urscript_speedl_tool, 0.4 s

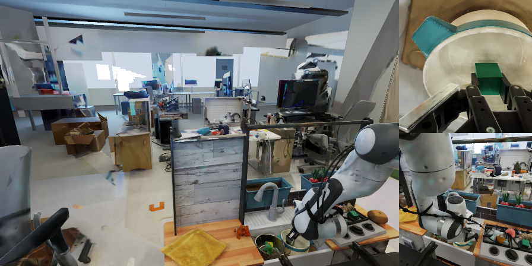R 449 768 723, -12 97 23, -81 4 -59, 30. Camera 711, 0 28 96, 100 0 0

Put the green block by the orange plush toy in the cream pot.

speedl(in_tool([0.000, 0.000, 0.008, 0.00, 0.00, 0.00]), a=5)
rq_move(255)
